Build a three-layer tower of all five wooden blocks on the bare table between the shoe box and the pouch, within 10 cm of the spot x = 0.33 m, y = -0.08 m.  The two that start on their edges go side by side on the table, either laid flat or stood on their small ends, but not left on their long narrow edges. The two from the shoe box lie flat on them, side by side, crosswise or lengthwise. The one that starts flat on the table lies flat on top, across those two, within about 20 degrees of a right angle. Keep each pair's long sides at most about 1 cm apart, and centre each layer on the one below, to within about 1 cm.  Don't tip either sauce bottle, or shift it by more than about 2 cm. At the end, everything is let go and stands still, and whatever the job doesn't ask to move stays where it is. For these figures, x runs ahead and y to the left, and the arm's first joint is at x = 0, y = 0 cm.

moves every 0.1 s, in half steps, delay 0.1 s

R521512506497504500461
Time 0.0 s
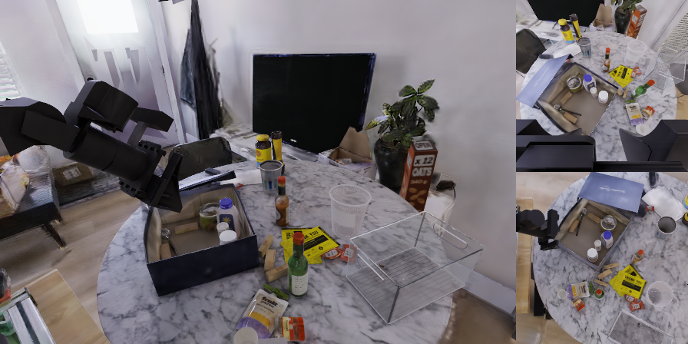C527 R453574356544570556579499438074

R541522513494508499461
R563536521490512500474
R581552524486518501500
R574554517484518503511
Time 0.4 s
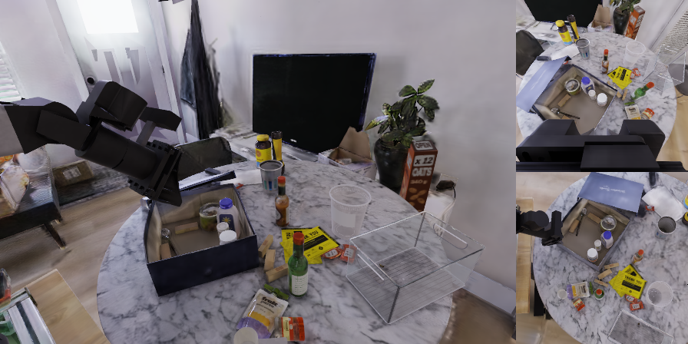C527 R459576359546571553576498436037

R574552514486518501500
R578548516486518501500
R585548518486520499500
R588554519484520500500
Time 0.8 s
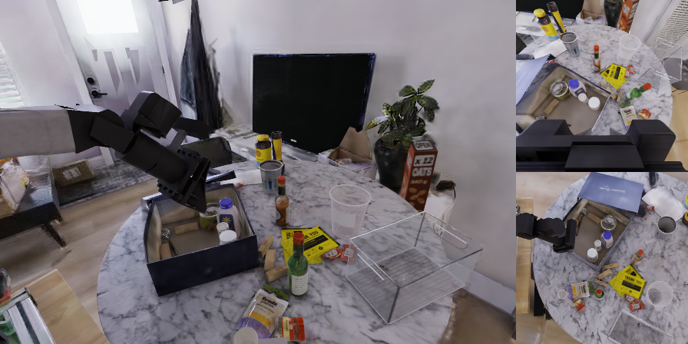C527 R470582363549575545572495430035

R584560517484522503500
R582560515484522503500
R584560514485524504500
R581564514484524505500
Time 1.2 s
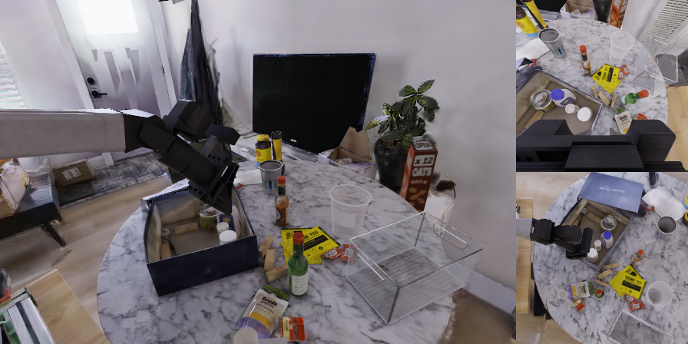C527 R482589367552577536566490425035

R580564512484524505500
R573574507482524510500
R567582502479524512500
R560586497477524513500
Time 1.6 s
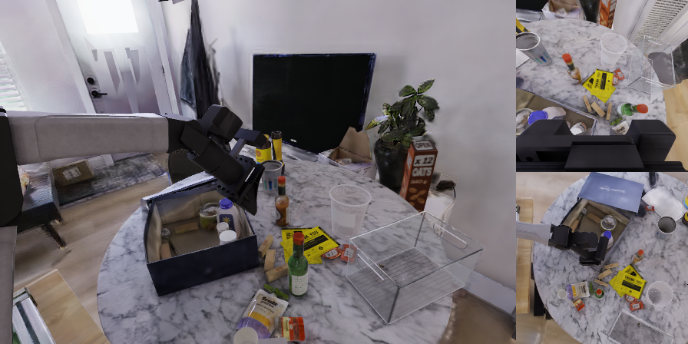C527 R496593374557577530559488420035

R555594491477524516500
R550602488474524519500
R544604485474524519500
R536614478472524520500
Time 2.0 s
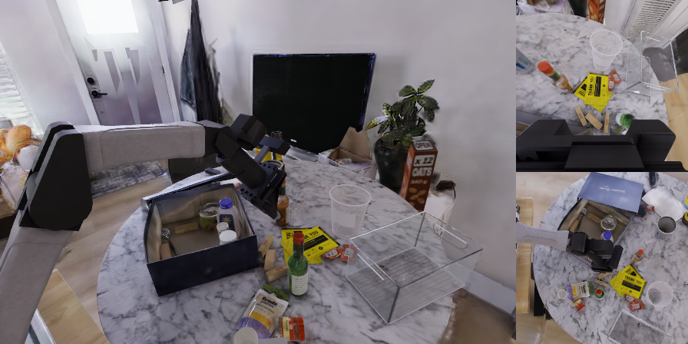C527 R508601378558579521551485415035

R523616468471522521500
R514612463472520523500
R504598461475516520500
R493588457475514520500
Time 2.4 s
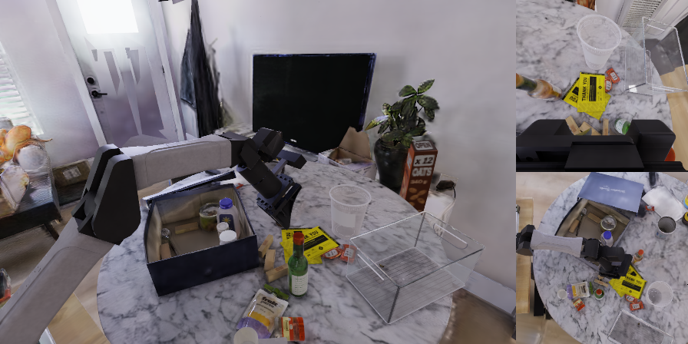C527 R514612379556582512546482413035

R486580455477512519500
R484574459478510518500
R483572457480510516500
R484572459480510516500
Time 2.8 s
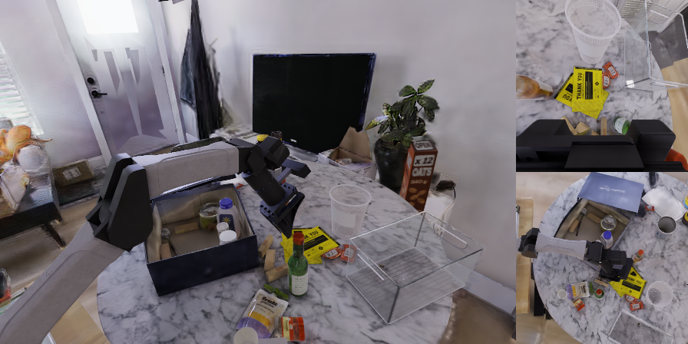C527 R514616377553584507544479413035

R486570460481508515500
R484572461481508515500
R484572461481508515500
R484570461481508515500
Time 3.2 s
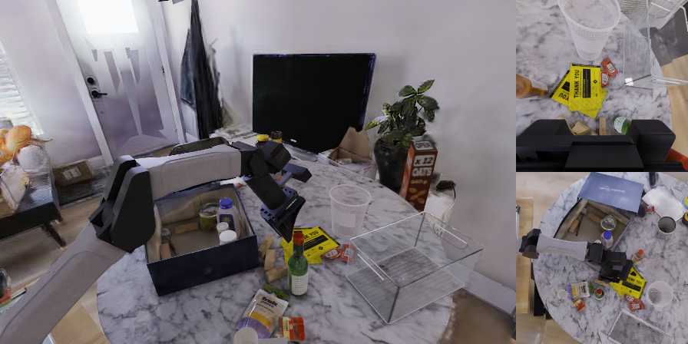C527 R514617376553585505543478412035

R484570464481508515500
R482566466483506517500
R483560467484506515500
R486552470486506514500
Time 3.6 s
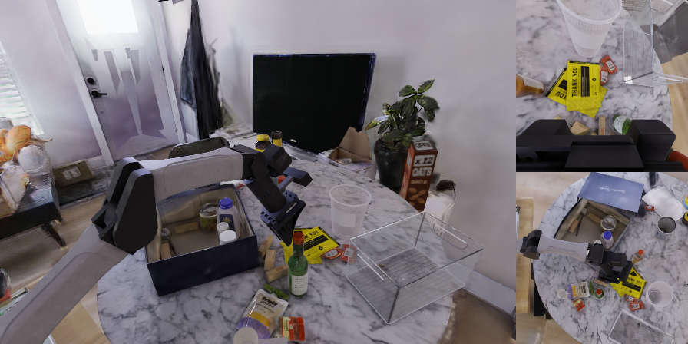C527 R514620375552586502543477413035

R487548472486506511500
R487544475488504510500
R488532479491504508500
R490518488494502505500
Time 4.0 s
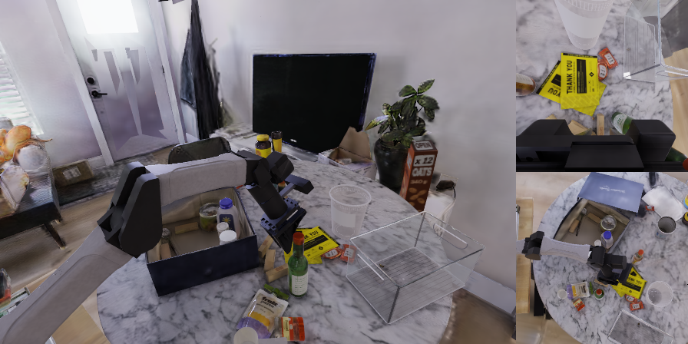C527 R513625372548587498542475413035

R492512494
R493512495
R496510498
R497508500
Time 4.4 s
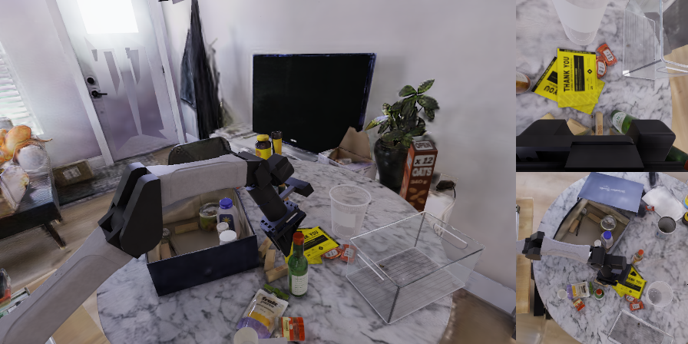C527 R512626371547588496541474413035

R498504501
hold
hold
hold
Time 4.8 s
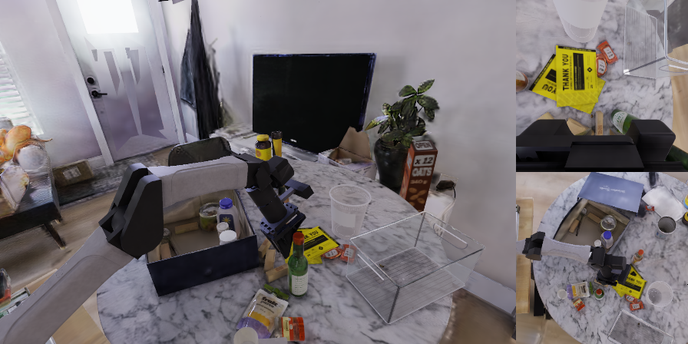C527 R512626371547588495541473413035

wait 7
R496516498500500503500
R493532495498502507500
R493534495498502507500
R496534498499502506500
R499532498499502506500
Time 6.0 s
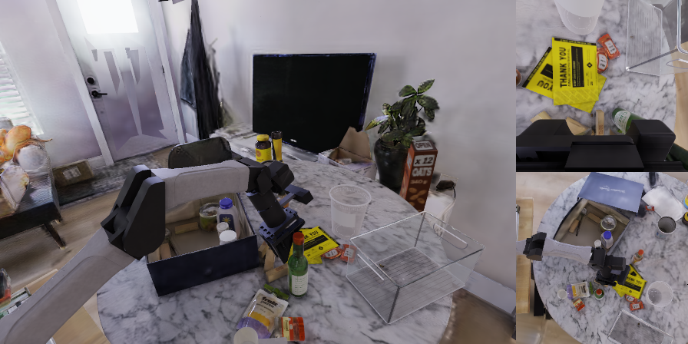C527 R511631370544589493542473413035

R500528500
R502528499502502506500
R503518500
R507512502
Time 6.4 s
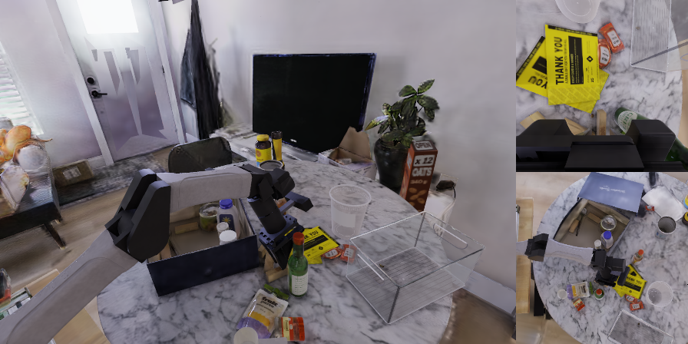C527 R510635369542590491542472414035

R510512502
R511516504
R511518504
R511516507506500501500
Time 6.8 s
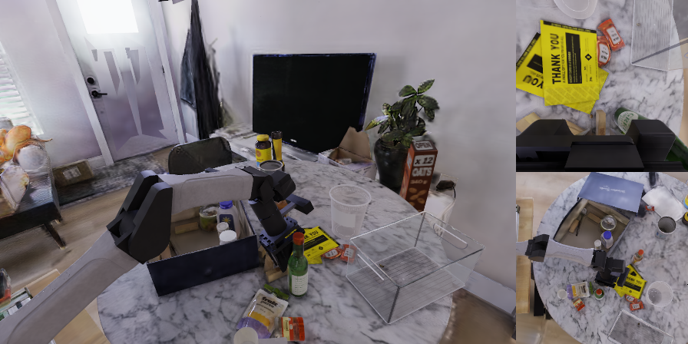C527 R510636368541591490542472414035

R510510510507500499500
R512504511509500498500
R513500513509500498500
R512500511509500498500
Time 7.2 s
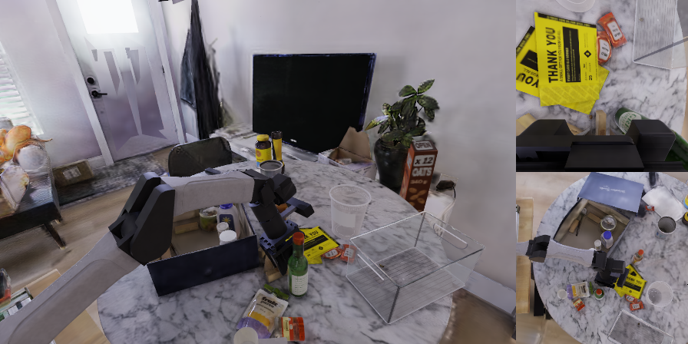C527 R510638368540591490542472414035

R512498511509500498500
R512498511507500496500
R510498510506500498500
R506498508
R504498505
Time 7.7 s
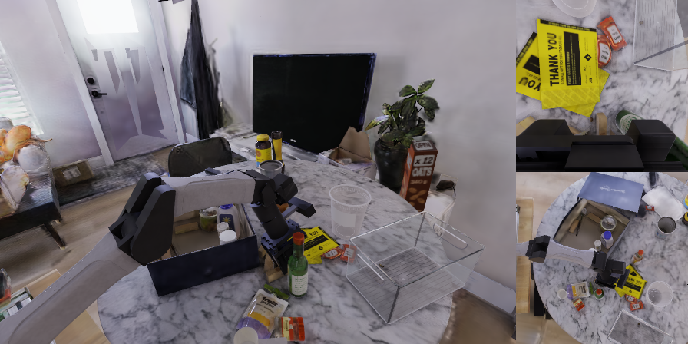C527 R511638368541591492542474413035

R504496505
R504492505
R505492503
R503496500
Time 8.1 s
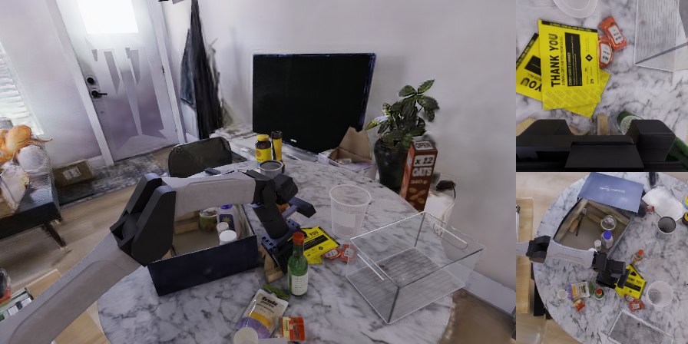C527 R511638369541591493542474413035

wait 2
R497502497
R497502497
R497502497
hold
R497502497
R497502497
R497502497
R497502497
R497502497
R497502497498500501465
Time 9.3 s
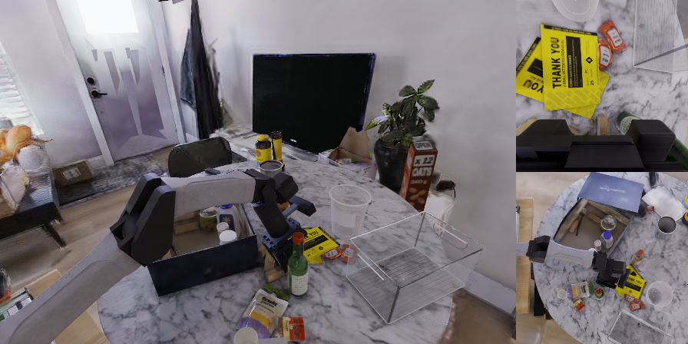C527 R511637369542591493542474413035

R497502497498500501465
R497500497498500501479
R497500497498500501487
R497500497498500501487
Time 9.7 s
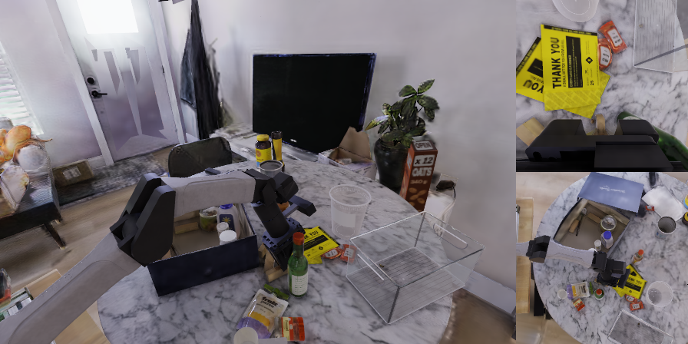C527 R511637369542591493542474413014

R497500497498500501487
R493488495
R492476494
R491476495
R492476494
R492476494
R492476494
R492476494
R491476495
R491478495
R492480494
R496480498
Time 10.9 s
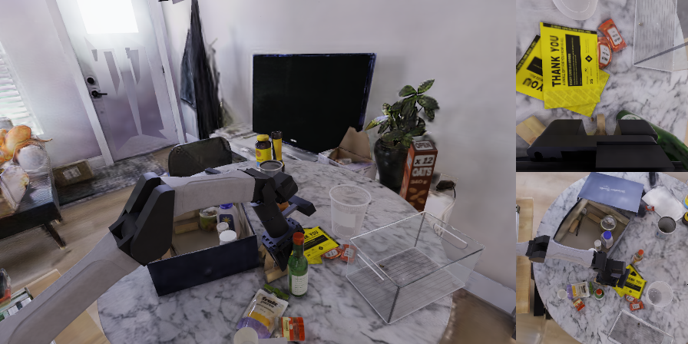C527 R510637368540591492542474413013

R501480502
R505482506
R509482508503500495490
R509486508503500495490
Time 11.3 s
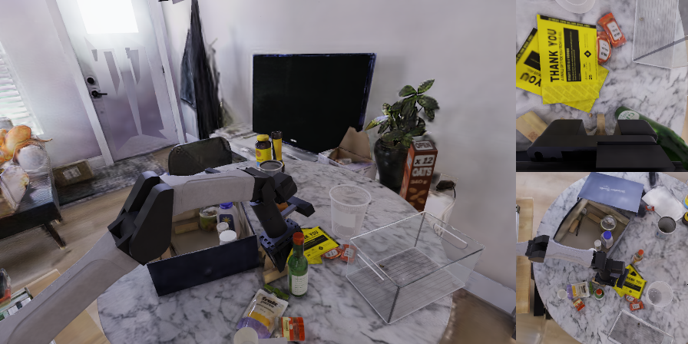C527 R509636367539592491542474413013

R508490506
R505496506
R505496506
R507496505
R507498505
R507498505
R507498505
R507498505
R507498505
R507498505
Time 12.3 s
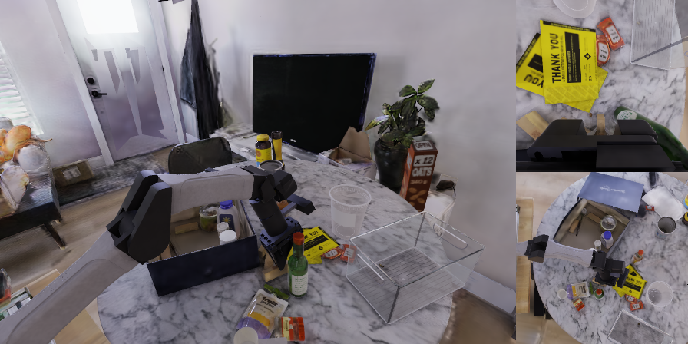C527 R510635368540591492542474413013

R505498503
hold
R499504498
R499506498
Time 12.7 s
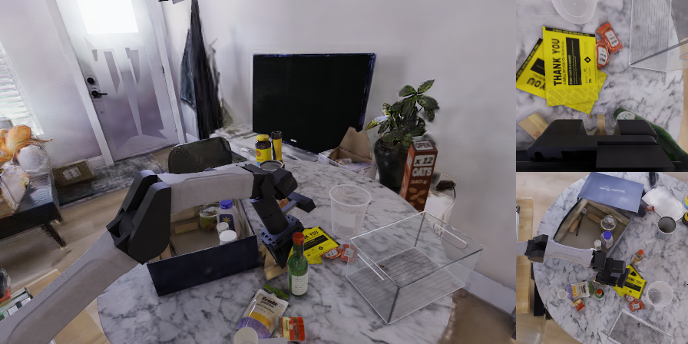C527 R511634368541591492541474413013

R499506498
R497506497
R497506497
R503488497502498496490
R506470498504496492490
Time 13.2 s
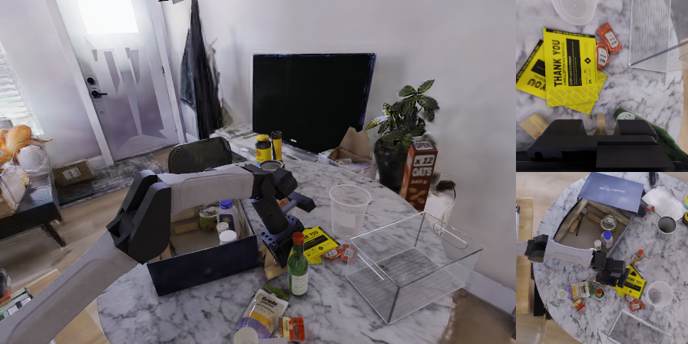C527 R511634369542590493541474413013

R507448499505496491490
R511428507507494489490
R499414508512492493490
R483410504514488499490
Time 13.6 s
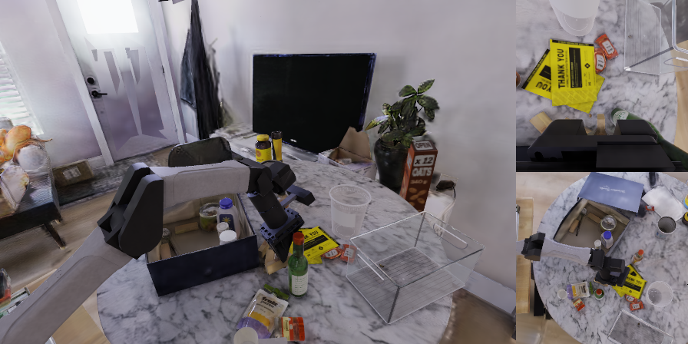C527 R512626369546589496540475412013

R453430487518486503490
R430458472522484508490
R420502465522486511490
R430530472525488508490
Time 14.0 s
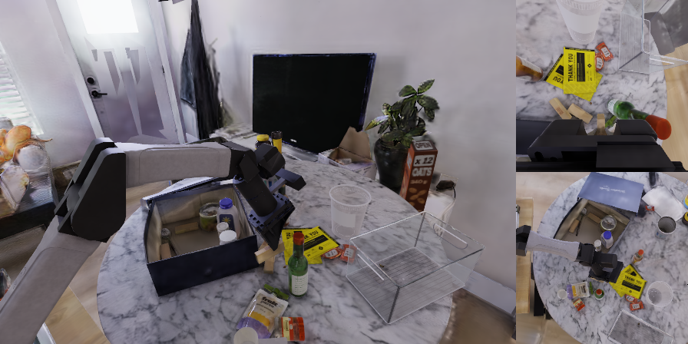C527 R502615364545589504544482412013

R449542485524490504490
R452550482529496507490
R456548481533502509490
R462540479534504511490
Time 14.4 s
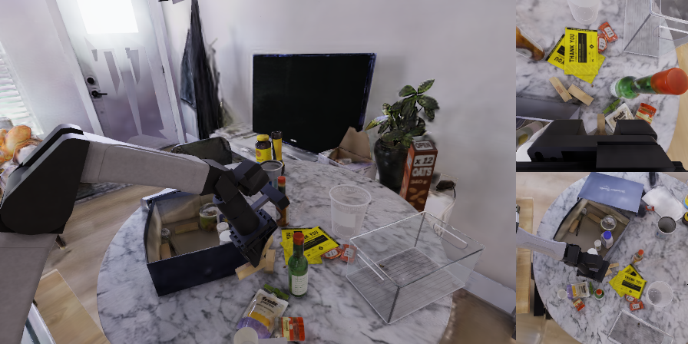C527 R492623357541590512545492411013

R461526478540510514490
R455514480545514514490
R448508481549516519490
R447504479551518521490
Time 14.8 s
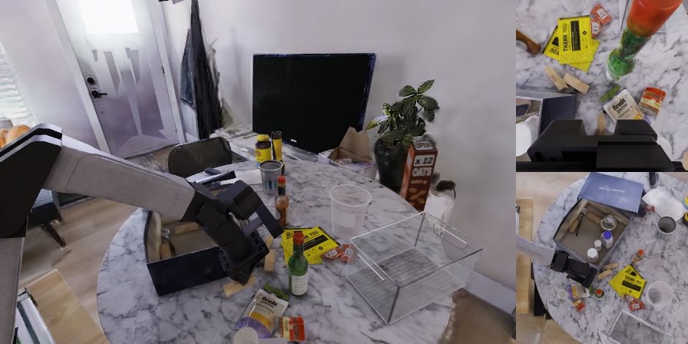C527 R485627349537590524537509407013

R450506484552518522490
R446508482553518524490
R442508483555518523490
R439506485553516521490
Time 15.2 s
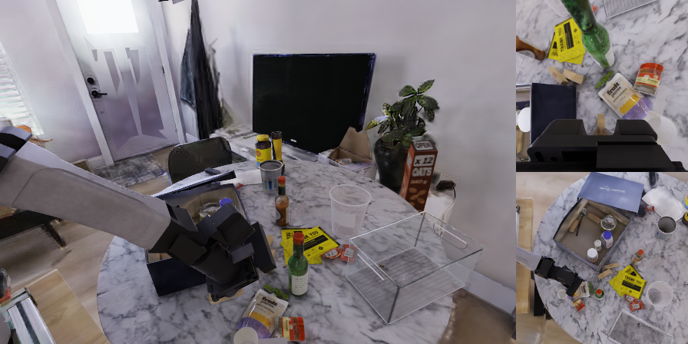C527 R478628343533586539522533408012

R440500490554514518490
R442496493554514515490
R447496495554512513490
R449496495550510511490
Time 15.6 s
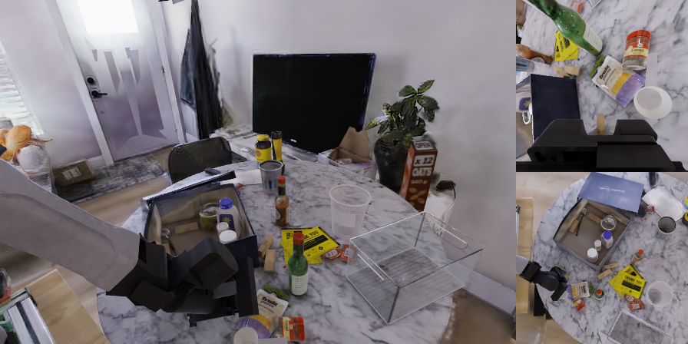C527 R469630338532578554508554416012

R465494505538504508490
R469496507532502505490
R475498507530500502490
R470504501527502504490
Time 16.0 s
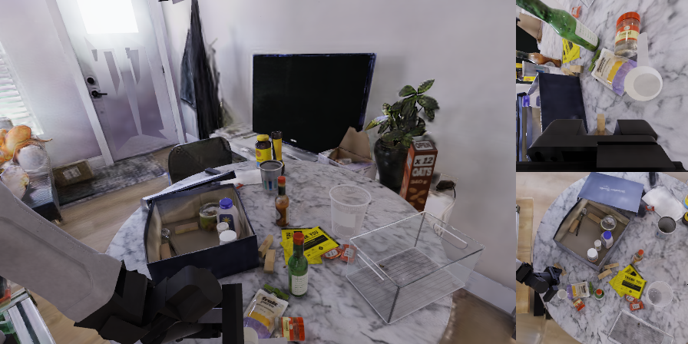C527 R466630337533570563504566425012

R472510500519500505490
R478512505517498505490
R481518505513496503490
R478526502511496507490
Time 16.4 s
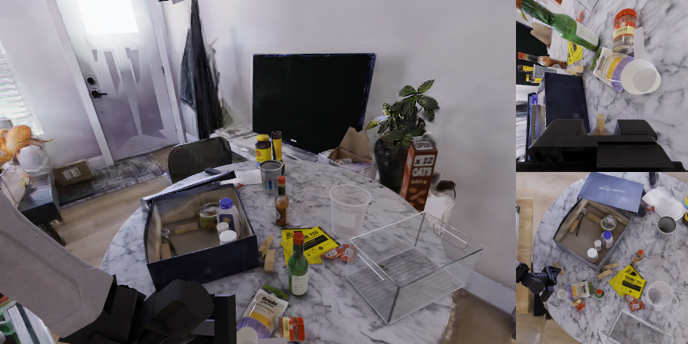C527 R465630337536565567504571430012

R474536500509498511490
R470536498506498513490
R472528500505498512490
R474522500505496512490
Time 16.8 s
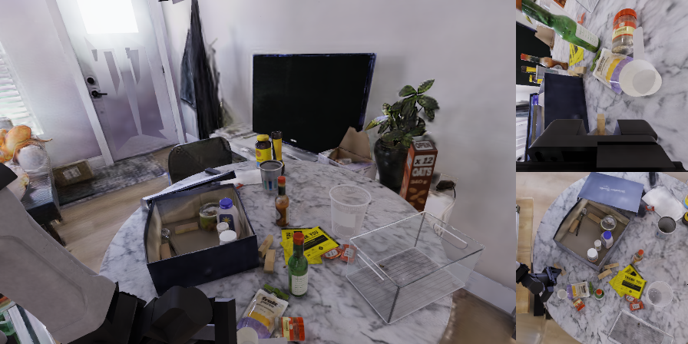C527 R465632337537564568504572431012

R474520500505496512490
R472522500505496512490
R470522498503496513490
R473520499503498513490
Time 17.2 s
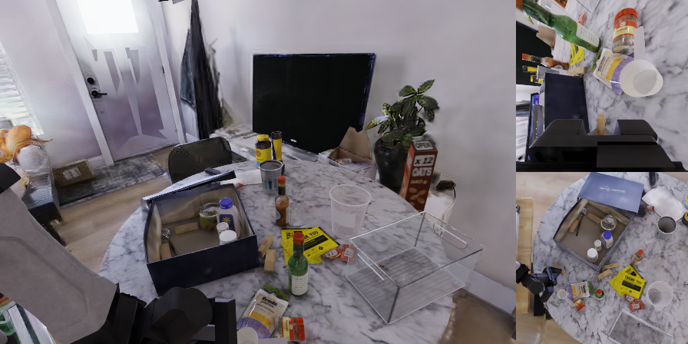C527 R464633337535563569503573432012

R482512500502498509490
R490506500
R494502499
hold
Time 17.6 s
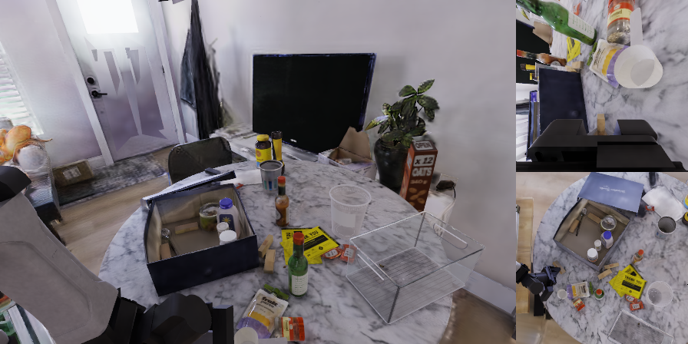C527 R462634337532564570502574432012

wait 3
R500506500
R500512500
R502518499
R503518500
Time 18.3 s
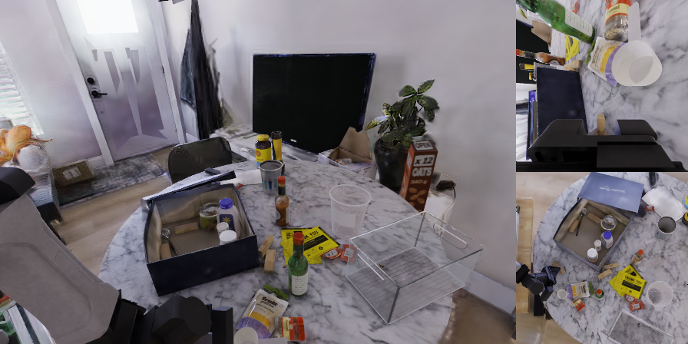C527 R461636336531565570500573432012

R506510501
R508502501
R510498500
R508498501
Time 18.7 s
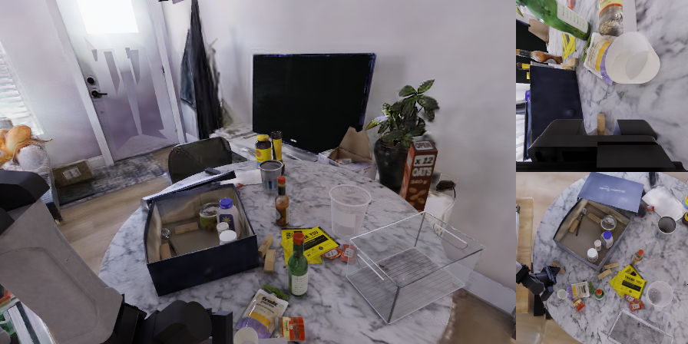C527 R461637337531564570500574432012

R507500499
R504500499
hold
hold
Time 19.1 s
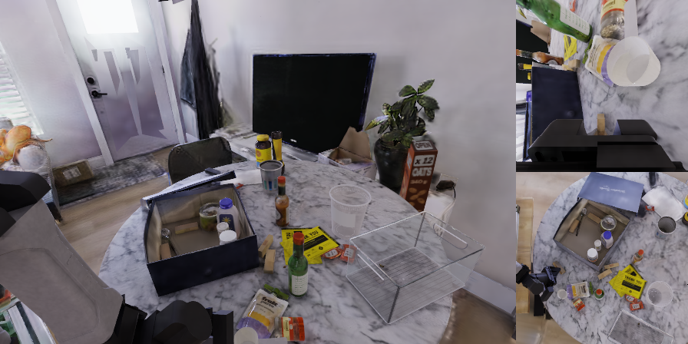C527 R462637337532564570501574432012

hold
R500500500499500498514
R502500499499500498510
R502500499500500500510
hold
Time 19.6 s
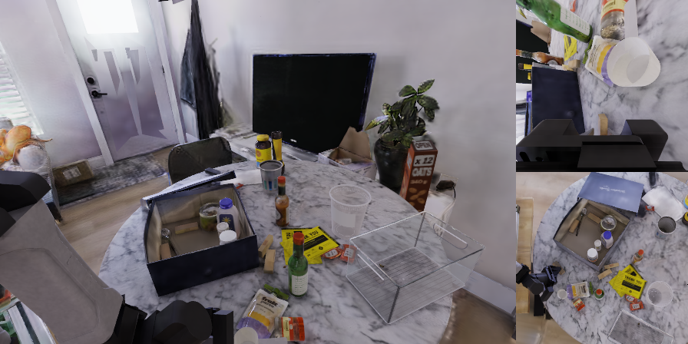C527 R462637337532564570501574432020

hold
hold
hold
R501496489
R501490476
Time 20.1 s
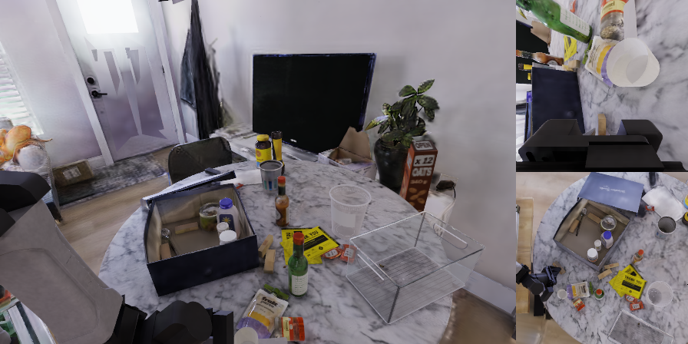C527 R462637336533564570501574432020

R500466472497498500500
R498440478
R521416514493484495500
R547408544488476492500
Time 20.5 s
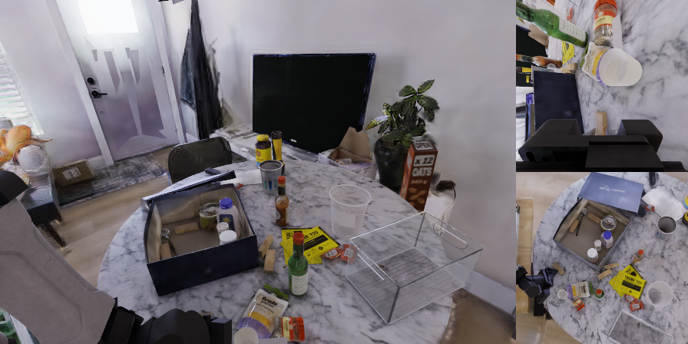C527 R463632332534565568500572431020

R555424561485472491500
R542442567479472494500
R527464558477474498500
R526478554474476500500
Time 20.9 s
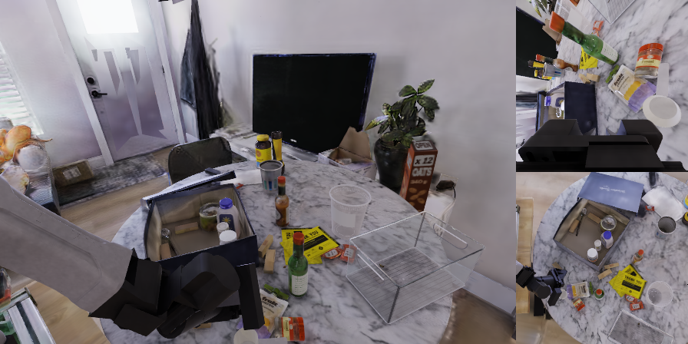C527 R476618343531565570518568429020

R529484554473478499500
R532482554475478497500
R534476555476476493500
R537474555477476491500
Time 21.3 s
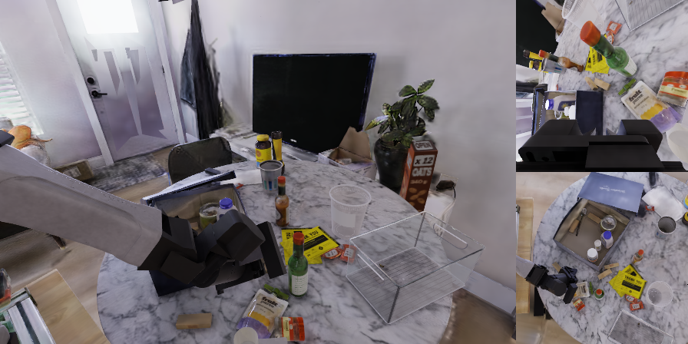C527 R484614353527569567530560426020

R534476555477476491500
R533480556477474491500
R531482557480472491500
R531484557480472491500
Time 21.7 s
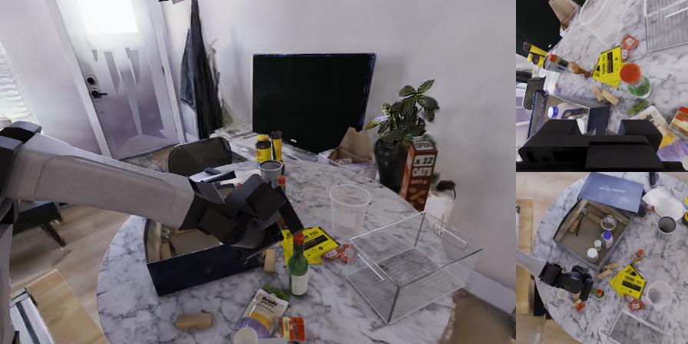C527 R494608363525571565544552427020

R530494558482470491500
R529504564484468490500
R525512565485468491500
R515532565488466495500
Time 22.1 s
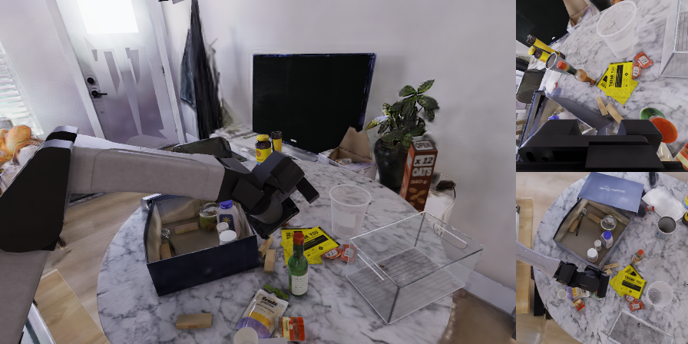C527 R503606374522572566558545432020

R506544567492466496500
R500552567493466498500
R490562567497464500500
R485560564501466502500
